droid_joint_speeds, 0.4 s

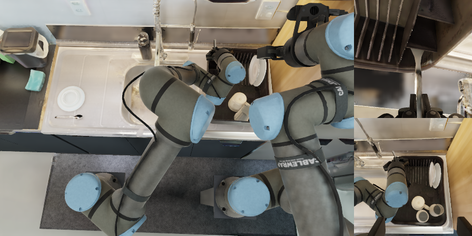R joints -73 -55 -112 -77 84 16, 380 -315 598, 46 1 -89, 0 -100 -1, 88. L joints -125 -147 -84 2 125 -219, 679 -201 181, 75 16 -64, -26 96 -7, 9. Camera -13 -42 1204, 31 2 -95, 3 -100 -1

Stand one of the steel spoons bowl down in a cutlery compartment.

[0.00, 0.00, 0.00, 0.00, 0.00, 0.00, 0.00, 0.00, -0.02, 0.00, 0.01, 0.00, 0.00, 1.00]
